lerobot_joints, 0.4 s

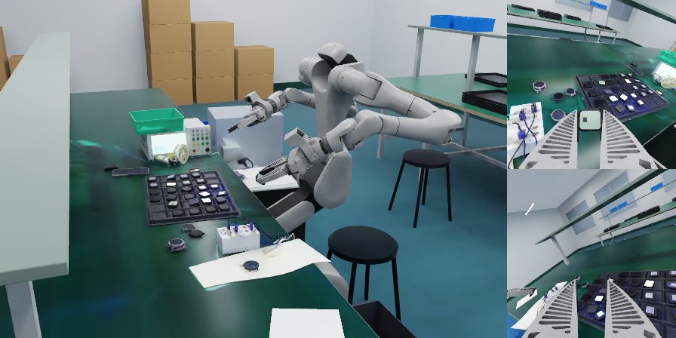R joints -144 -1 47 -160 55 -41 40, 334 -185 246, 81 57 -17, 46 -78 -42, 51. L joints 149 44 -64 -147 -76 45 -18, 377 248 193, 68 -51 -52, -48 -85 22, 40. Camera 953 1751 806, -32 -88 -34, -94 34 0
{"right_j1.pos": -143.6, "right_j2.pos": -1.5, "right_j3.pos": 47.2, "right_j4.pos": -160.0, "right_j5.pos": 54.8, "right_j6.pos": -40.8, "right_j7.pos": 40.0, "right_grip.pos": 42, "left_j1.pos": 149.2, "left_j2.pos": 43.8, "left_j3.pos": -63.7, "left_j4.pos": -147.2, "left_j5.pos": -76.0, "left_j6.pos": 44.7, "left_j7.pos": -17.9, "left_grip.pos": 34}

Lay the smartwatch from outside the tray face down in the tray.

{"right_j1.pos": -125.7, "right_j2.pos": -16.8, "right_j3.pos": 46.8, "right_j4.pos": -143.2, "right_j5.pos": 81.2, "right_j6.pos": -60.7, "right_j7.pos": 34.9, "right_grip.pos": 42, "left_j1.pos": 140.3, "left_j2.pos": 50.6, "left_j3.pos": -47.1, "left_j4.pos": -139.4, "left_j5.pos": -66.4, "left_j6.pos": 27.0, "left_j7.pos": -30.9, "left_grip.pos": 22}
